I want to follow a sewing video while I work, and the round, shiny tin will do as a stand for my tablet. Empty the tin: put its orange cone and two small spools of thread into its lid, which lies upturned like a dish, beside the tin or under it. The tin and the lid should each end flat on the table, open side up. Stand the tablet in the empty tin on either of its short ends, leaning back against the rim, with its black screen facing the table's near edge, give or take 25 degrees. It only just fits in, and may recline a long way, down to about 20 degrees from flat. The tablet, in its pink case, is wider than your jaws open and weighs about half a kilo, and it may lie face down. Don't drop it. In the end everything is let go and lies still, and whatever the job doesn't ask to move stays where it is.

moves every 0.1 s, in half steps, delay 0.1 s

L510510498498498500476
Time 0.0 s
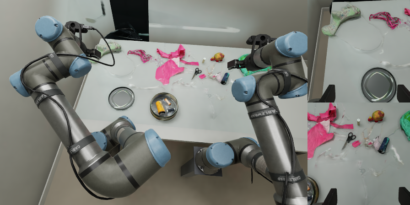C561 R604654381501588547600501496087 L422653397503587549600502491087

L522520495496498501476
L551548489492494502477
L572566485490492502491
L600590481486488501500
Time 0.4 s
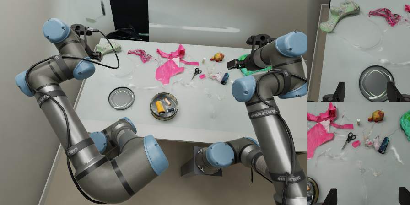C561 R604654381501588547600501496087 L429660395500589545600503494063

L608598479484486501500
L616606477480486502500
L615608475480486502500
L616608477480486502500
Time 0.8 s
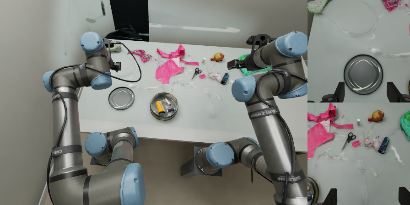C561 R604654381501588547600501496087 L449678391496594535600504502063

L615608475482486502500
L616608477482486504500
L615608475482486504500
L616608477482486504500
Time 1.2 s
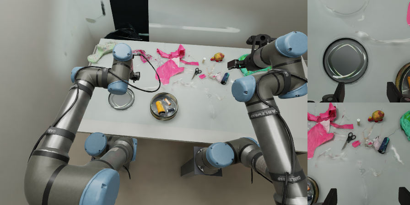C561 R604654381501588547600501496087 L470697387491597524599506511063

L615608475482486502500
L615608475482486502500
L615608475482486502500
L614606478482486502500
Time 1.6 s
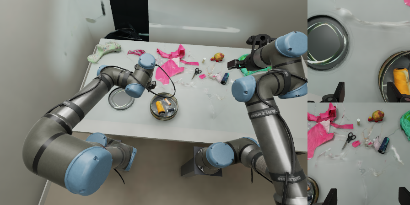C561 R604654381501588547600501496087 L490717382488599512598509519063

L614608478482486502500
L600602481482486502500
L590596483484488501500
L561568489490492502500
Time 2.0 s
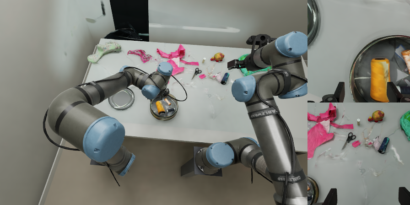C561 R604654381501588547600501496087 L508735379487599500596513526063

L543548491494496501500
L520520498
L510508500
hold
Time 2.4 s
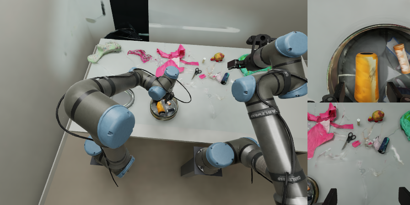C561 R604654381501588547600501496087 L513741377486599497595514527063

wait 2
L503514495
L504528491
L501556487
L497572486
L494568491
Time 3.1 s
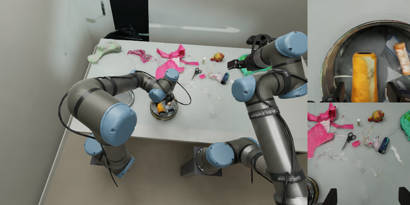C561 R604654381501588547600501496087 L514749376486599497595514527063

L495548495
L498522498
L498510498
hold
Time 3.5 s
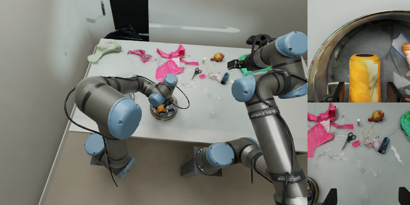C561 R604654381501588547600501496087 L514755375486599497595514527063

hold
hold
R511508502 L500502500500500500460
R519518504498500500500 L500500500500500500460
R546542507494500499500 L500500500500500500460
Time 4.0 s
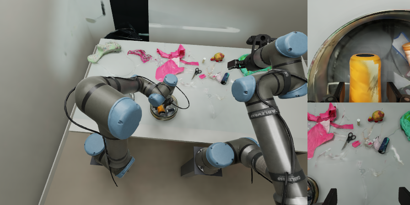C561 R605655381501588547600501496087 L513755375486599497595514527048

R566558511490500500500 L500498500500500500460
R593580515486500501500 L502484500500500500460
R604590517484500501500 L502470500500500500460
R612600517484500499500 L509432504500500500460
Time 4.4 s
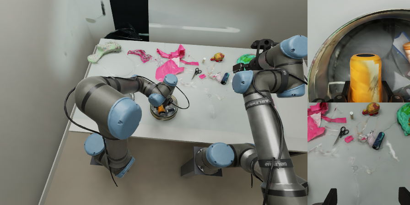C561 R619667384501592540600501496087 L513753375486599496595514527046

R612600517484500499500 L515404505
R612600517484500501500 L501392514
R614600517484500501500 L481400518
R612596517486500501500 L433438533
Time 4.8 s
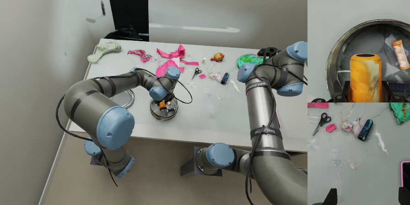C561 R639685387500595531600501496087 L513737377486599496595515527046

R612596519485500499500 L402468541
R612596519484500499500 L369500548
R614596519484500499500 L362506552
R614596517484500501500 L356512553
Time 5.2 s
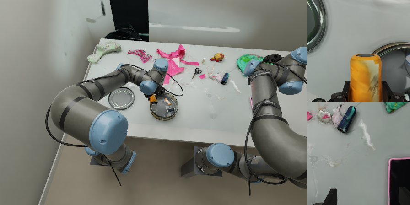C561 R659703390500598521600500496087 L493734384486599496595514527046

R614596517486500501500 L354512554
R614598517484500501500 L355514551
R614598519484500499500 L354514552
R612600517484500499500 L370540544
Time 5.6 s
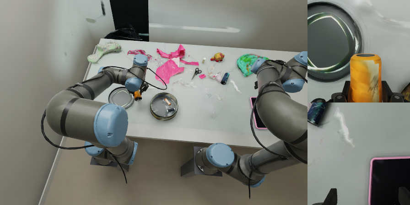C561 R679720393500599511600501496087 L467737394486599496595514527046

R610602516485498499500 L385562537
R597594514486500501500 L426582520
R586584512488500501500 L455582510
R559558508490500500500 L486564501
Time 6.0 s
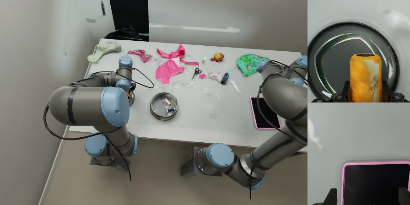C561 R696737396500600502600501497087 L451749398486599497595514527046

R542540503 L492544500
R519516502 L498518500
R510508500 L498508500
hold
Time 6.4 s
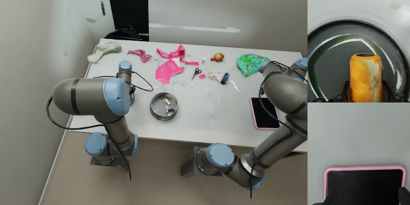C561 R701742397500600500600500497087 L450754398486599497595514527046

hold
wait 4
R502506510 L500500500500500500514
R503512522 L500498500500500500513
R501534545 L502484500500492500513
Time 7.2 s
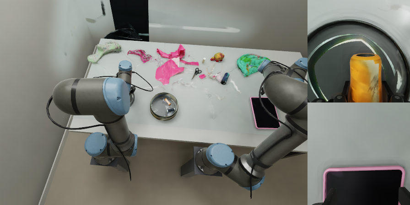C561 R702743398500600500600500497087 L450754398486599497595514527049

R499550564 L502472500500486498510
R497574552 L511434502500468498500
R498584529 L518408500499454496500
R494572501 L553402491499436496500
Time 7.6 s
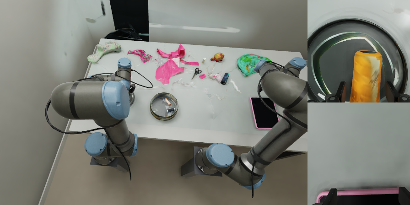C561 R703754406500600500600500497087 L451745398488599494589514542059

R492554493 L581418479499430496500
R489526478500496500500 L621454464497426497500
R487514466500494500500 L636476457497428497500
R479502441498488500500 L649496452497430497500
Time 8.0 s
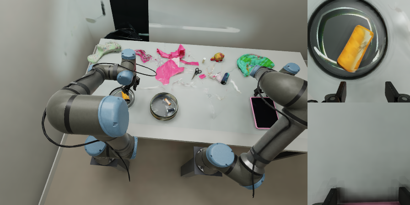C561 R702761403500600500600500499087 L470735393494599488563513577059

R474498426500482500500 L649498452499430496500
R472498414500478500500 L649500452499430496500
R473498414500478500500 L649500452499430496500
R477496413500478500500 L650502454497430497500
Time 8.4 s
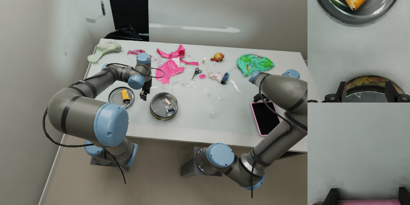C561 R697761389500600500599500511087 L496735385502599487524512596059

R479498410500478500500 L649506452497430497500
R483498410500478500500 L634518457497436497500
R485498411500478500500 L619526463499442496500
R489498410500478500500 L582526474499460496500
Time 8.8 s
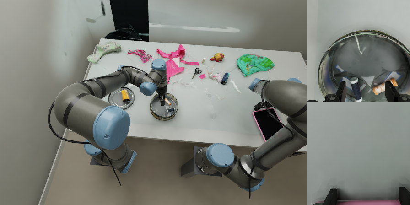C561 R694761373500600500597500524087 L520737377509599488484513598059

R491498410500478500500 L555520482500472498500
R495498409500480500500 L523512491498488500500
R497498409500480500500 L509506494
R499498429500484500500
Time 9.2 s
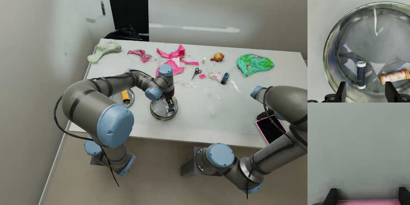C561 R693761357500600500593500537087 L527740375512599489472514595059

R499498449500488500500
R499498478500494500500
R500498490
hold
